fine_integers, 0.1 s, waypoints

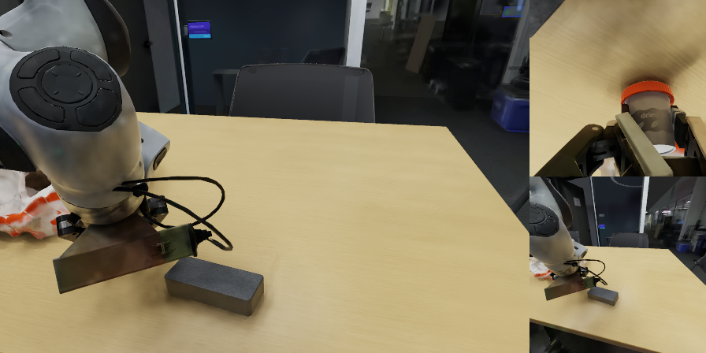R 393 130 31, 31 54 -78, -87 50 0, 41. Camera 172 -317 352, 71 54 -45, 60 -80 -2
39316,13004,3125,-12681,21873,4446,4084

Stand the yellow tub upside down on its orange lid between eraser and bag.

39316,13004,3125,-12610,21878,4446,7645
